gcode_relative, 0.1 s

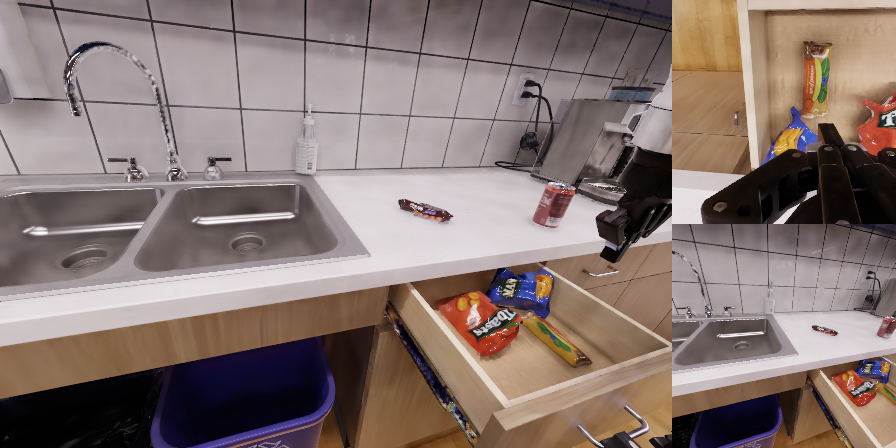R 387 -73 258, 8 -14 -99, -5 99 -15, 0. Camera 146 456 462, 86 -25 -44, -25 -97 6

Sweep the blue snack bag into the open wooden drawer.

G91 G1 X3.8 Y-6.1 Z-7.9 A-1.4 B-0.7 C-0.1 S0.0
